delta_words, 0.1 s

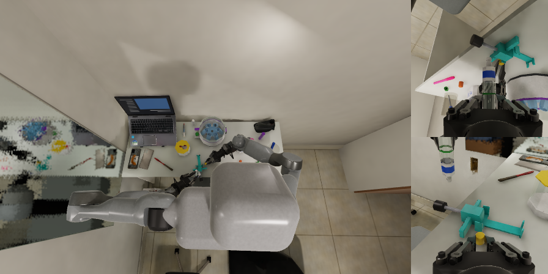R -18 1281 284, -73 58 -37, -45 0 89, 17. L -75 1150 186, 64 53 55, -66 3 75, 24. Camera 1296, -2 93 36, 100 2 0

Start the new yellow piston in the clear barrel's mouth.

R left 1 up 11 near 1 close 17 L right 0 close 24
